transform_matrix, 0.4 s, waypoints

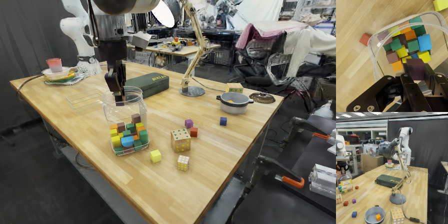R 579 307 179, -1 0 -100, -75 66 1, 25. Camera 115 524 395, 65 -58 -49, -67 -74 -2
matrix: -0.659 -0.752 -0.009 0.579 -0.752 0.659 0.001 0.307 0.005 0.008 -1.000 0.179; gripper: 0.025

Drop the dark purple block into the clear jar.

matrix: -0.661 -0.751 -0.007 0.580 -0.751 0.661 -0.002 0.307 0.006 0.004 -1.000 0.180; gripper: 0.042
